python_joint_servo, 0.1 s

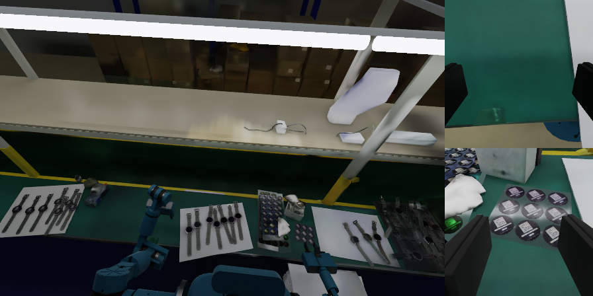R joints 75 -81 70 117 -22 -41 -152, 404 -415 82, 89 6 -45, 7 -100 0, 43. L joints -117 -88 107 -110 -12 131 -21, 477 412 110, 7 -1 -100, -4 -100 1, 72. Camera -73 59 1272, 70 5 -71, 9 -100 3
right.servo_j([1.312, -1.408, 1.229, 2.044, -0.376, -0.715, -2.654])
right.gripper.move(0.043)
left.servo_j([-2.050, -1.532, 1.871, -1.928, -0.217, 2.292, -0.363])
left.gripper.move(0.072)

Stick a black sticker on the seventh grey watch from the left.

right.servo_j([1.544, -1.131, 1.055, 2.049, -0.127, -0.951, -2.585])
right.gripper.move(0.041)
left.servo_j([-2.061, -1.569, 1.937, -1.952, -0.231, 2.239, -0.315])
